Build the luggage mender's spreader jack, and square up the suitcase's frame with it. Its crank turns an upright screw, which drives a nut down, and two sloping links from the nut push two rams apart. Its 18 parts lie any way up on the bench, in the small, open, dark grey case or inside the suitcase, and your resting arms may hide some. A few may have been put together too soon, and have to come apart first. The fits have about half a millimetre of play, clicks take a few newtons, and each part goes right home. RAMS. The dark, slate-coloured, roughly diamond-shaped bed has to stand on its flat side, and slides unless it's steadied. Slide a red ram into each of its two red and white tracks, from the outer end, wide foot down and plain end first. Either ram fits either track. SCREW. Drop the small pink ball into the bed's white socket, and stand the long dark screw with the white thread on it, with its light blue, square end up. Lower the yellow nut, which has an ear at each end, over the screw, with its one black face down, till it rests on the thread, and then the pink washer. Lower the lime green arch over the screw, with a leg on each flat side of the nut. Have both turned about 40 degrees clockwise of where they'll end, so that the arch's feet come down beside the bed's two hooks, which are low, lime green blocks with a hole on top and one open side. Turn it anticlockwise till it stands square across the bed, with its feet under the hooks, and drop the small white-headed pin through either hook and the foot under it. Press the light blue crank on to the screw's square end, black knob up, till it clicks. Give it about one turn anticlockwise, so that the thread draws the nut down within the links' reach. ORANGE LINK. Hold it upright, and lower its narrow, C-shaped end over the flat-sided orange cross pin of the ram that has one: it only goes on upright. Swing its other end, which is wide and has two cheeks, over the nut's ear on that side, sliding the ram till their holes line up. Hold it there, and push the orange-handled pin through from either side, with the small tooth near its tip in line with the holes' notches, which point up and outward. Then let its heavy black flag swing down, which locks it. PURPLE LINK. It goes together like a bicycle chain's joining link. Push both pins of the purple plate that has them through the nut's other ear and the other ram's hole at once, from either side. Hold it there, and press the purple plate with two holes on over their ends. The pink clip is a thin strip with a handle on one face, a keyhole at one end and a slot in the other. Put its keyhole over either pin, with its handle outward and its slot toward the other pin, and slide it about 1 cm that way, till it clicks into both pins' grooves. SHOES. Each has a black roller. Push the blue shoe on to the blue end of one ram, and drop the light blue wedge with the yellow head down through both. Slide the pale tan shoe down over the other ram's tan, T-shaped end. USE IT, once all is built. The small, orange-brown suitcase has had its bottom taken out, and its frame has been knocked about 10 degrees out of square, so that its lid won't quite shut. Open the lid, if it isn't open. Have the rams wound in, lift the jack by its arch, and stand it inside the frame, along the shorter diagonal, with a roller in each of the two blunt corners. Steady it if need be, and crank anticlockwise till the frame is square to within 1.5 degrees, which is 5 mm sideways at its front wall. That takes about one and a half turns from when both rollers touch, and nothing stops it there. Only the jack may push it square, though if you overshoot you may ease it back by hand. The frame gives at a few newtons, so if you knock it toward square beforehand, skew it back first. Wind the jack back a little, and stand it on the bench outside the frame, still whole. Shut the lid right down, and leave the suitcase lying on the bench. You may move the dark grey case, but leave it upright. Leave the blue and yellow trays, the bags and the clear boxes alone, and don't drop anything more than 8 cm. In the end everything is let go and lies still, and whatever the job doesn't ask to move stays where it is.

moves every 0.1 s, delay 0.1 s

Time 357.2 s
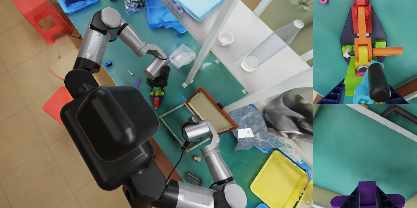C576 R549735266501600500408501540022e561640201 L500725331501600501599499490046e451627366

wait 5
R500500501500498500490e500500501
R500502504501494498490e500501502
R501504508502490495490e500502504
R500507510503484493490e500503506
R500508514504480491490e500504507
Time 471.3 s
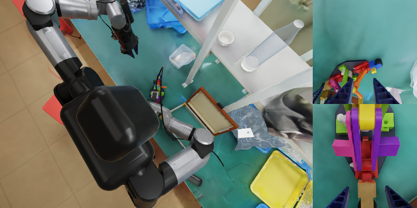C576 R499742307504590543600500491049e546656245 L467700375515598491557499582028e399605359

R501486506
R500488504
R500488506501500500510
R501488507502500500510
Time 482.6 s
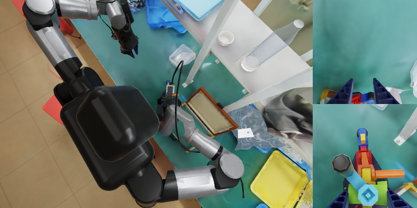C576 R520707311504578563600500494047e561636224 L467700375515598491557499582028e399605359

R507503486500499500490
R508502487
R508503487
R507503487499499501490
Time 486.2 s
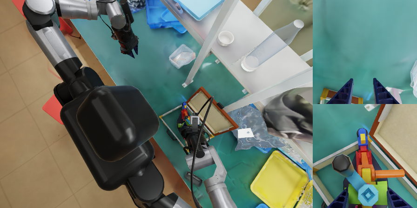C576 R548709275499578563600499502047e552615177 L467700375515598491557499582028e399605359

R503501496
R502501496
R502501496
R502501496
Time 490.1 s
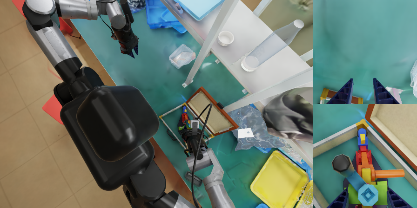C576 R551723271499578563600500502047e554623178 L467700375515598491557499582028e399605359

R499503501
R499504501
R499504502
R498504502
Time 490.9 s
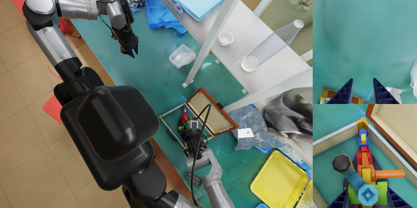C576 R550726272499578563600500502047e554625179 L467700375515598491557499582028e399605359

hold
hold
R499501501500500500514
R499501500500500500510
R500501500500500500508
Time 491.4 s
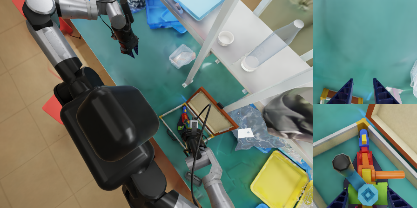C576 R550726272499577563600499502056e554625179 L467700375515598491557499582028e399605359

R500502498
R500502498
R500501498
R500496496
R500490493
R500487493
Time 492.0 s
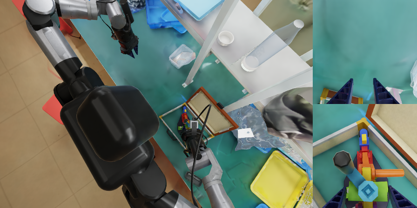C576 R550724271499578563600500502056e554624178 L467700375515598491557499582028e399605359

R500487493
R500490495
R500490496494499499474
R499489497489499499474
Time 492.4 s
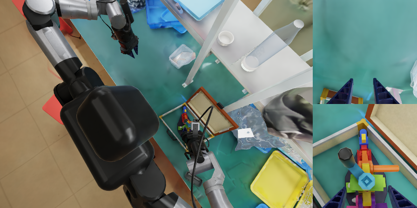C576 R550720268499580560600500502046e553619178 L467700375515598491557499582028e399605359

R500489502485499499485
R499493505482499500500
R501493508481498499500
R503492508481498498500
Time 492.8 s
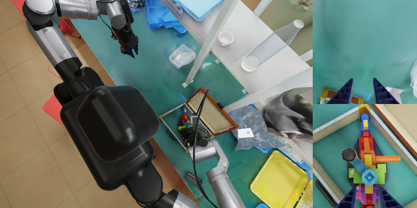C576 R550718268498593537600501503031e557616189 L467700375515598491557499582028e399605359

R503492508481499499500
R504492507481499499500
R504493507482499499500
R503493507481499499500
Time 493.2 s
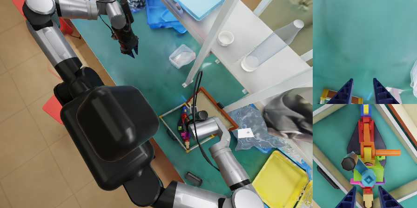C576 R550715269498600509600502504031e561616207 L467700375515598491557499582028e399605359

R503495506489523500500
R503497505498546499500
R502499500500553500500
R500500500500554500500
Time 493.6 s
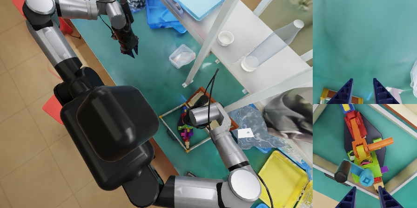C576 R550714270499600500588501452031e562616216 L467700375515598491557499582028e399605359

R501500501501554500500
R501500501501553500500
R501500500500554500500
R500500500500553500500
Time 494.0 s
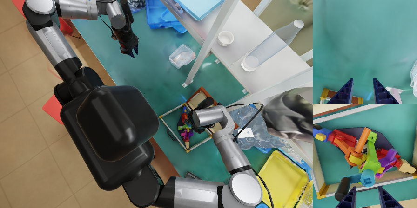C576 R551714271500600501525501403031e562616213 L467700375515598491557499582028e399605359

R500500498500553501500
R500500498500553501500
R500500499500553500500
R499501499500553500500
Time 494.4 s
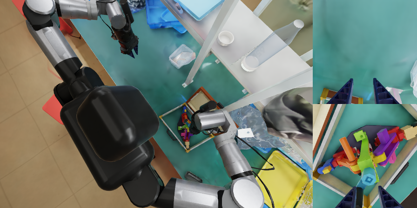C576 R550714271500600501447501415031e562615210 L467700375515598491557499582028e399605359

R499500499500553500500
R500500499500553500500
R500500500500552500500
R500500499500552500500
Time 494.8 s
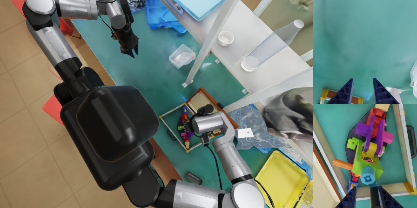C576 R550714271501600500402501480031e561614208 L467700375515598491557499582028e399605359

R500499499500530499500
R500499499500507499500
hold
hold
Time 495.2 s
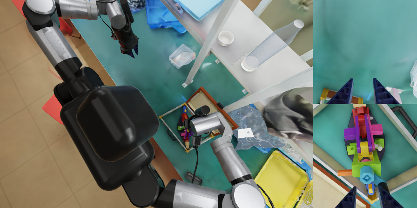C576 R550714271501600500400501506031e561614208 L467700375515598491557499582028e399605359

hold
R500503499
R500505499
R499506499
R498506499
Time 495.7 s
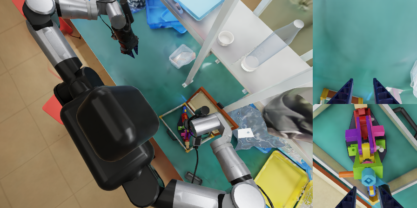C576 R550715270502600500400502506031e561614208 L467700375515598491557499582028e399605359

R499506499
R498505500
R498504500
R499504500
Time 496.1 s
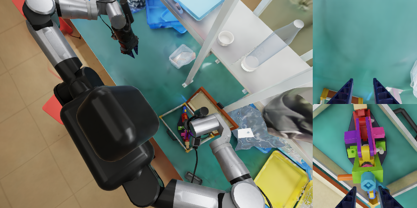C576 R550717270502600500400502506031e562615208 L467700375515598491557499582028e399605359

R499504500
R499504500
R499505500
R499505500
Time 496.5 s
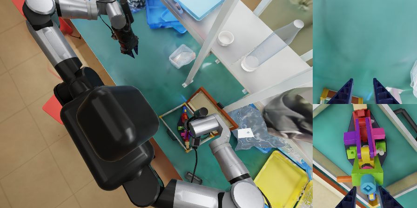C576 R550719269502600500400502506031e562616208 L467700375515598491557499582028e399605359

R499505500
R500504500
R500505500
R499504500
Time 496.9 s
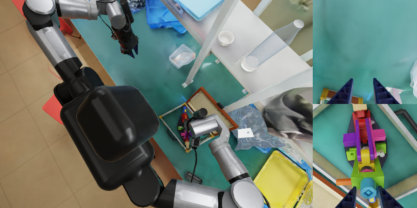C576 R550720269502600500400502506031e562617208 L467700375515598491557499582028e399605359

R499502500500500501469
R499501501500500501469
R500501501500500500481
R499500501500500500481
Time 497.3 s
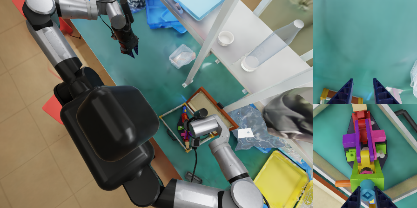C576 R550721269501600500400501506020e562617208 L467700375515598491557499582028e399605359

R499500501500500500481
R499500500500478500490
R500500500500457500490
R500501501500451501490
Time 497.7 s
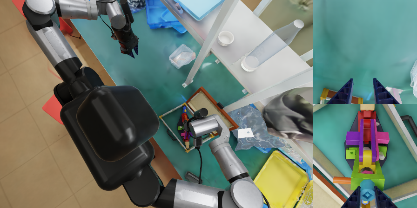C576 R550721269502600500404502474020e562617209 L467700375515598491557499582028e399605359

R500501501500451501490
R499501500500451500490
R499501499500451500490
R498501499499451501490
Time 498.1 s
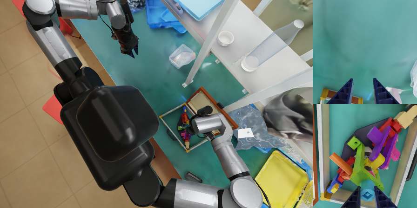C576 R551721269501600502448502415020e562618210 L467700375515598491557499582028e399605359

R498501499499451501490
R498501499500451500490
R498501499500451500490
R498501499499450500490
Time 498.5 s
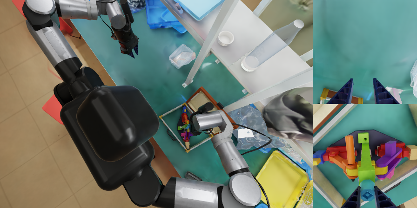C576 R551721270500600502520502402020e562619213 L467700375515598491557499582028e399605359

R498501498499450500490
R498501498499451500490
R499501498499451500490
R499501498499450500490
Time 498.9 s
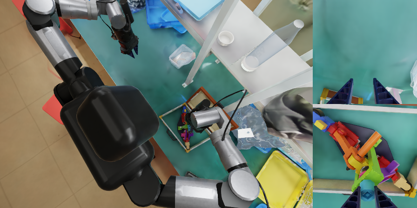C576 R551721270499600502581502442020e562620216 L467700375515598491557499582028e399605359

R500501497499450500490
R500501496499450500490
R500501496499450499490
R500501496499450499490
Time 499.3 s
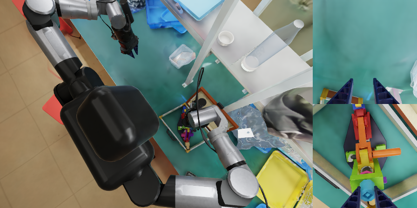C576 R551720270498600501599501513020e562620217 L467700375515598491557499582028e399605359

R500501496499450499490
R500501496499451499490
R501501496499451500490
R501501497499451500490
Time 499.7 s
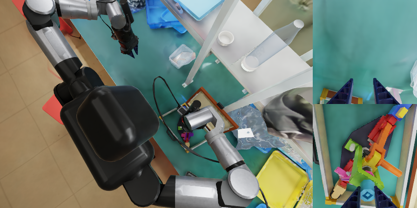C576 R550720270499600500563501578020e562619216 L467700375515598491557499582028e399605359

R501501497499451499490
R502501497500472499490
R502501497500494500490
R502501498
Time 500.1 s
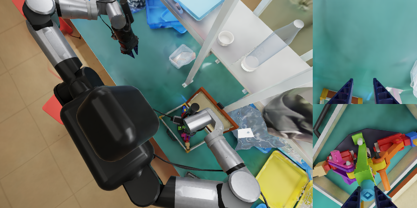C576 R550720270499600500524501597020e562619214 L467700375515598491557499582028e399605359

R502501498
R502501498
R502501498
R502501498
R502501498
R502501498
R502501498
R502501498
R502501498
R502501498
R502501498499500499514
R502501498499500499511
R502501498500500500509
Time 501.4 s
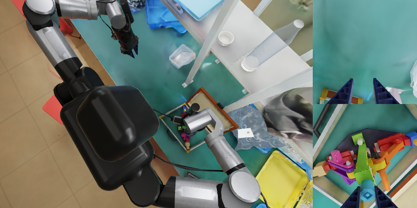C576 R551721269500600498525502597029e562619214 L467700375515598491557499582028e399605359

hold
hold
R498499501
R498493501
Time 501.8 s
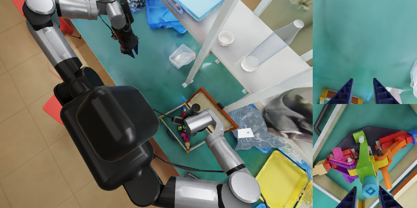C576 R551721269499600499524501597030e562618214 L467700375515598491557499582028e399605359

R499488501
R501484501
R501484500
R501488501
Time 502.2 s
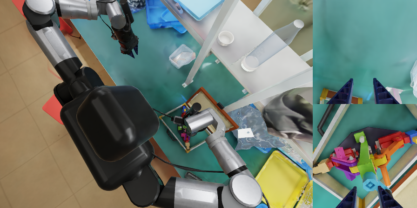C576 R550716269499600499525501597030e562617213 L467700375515598491557499582028e399605359

R501495501500522499500
R501499500500545500500
R500499501500551500500
R501499501499551500500
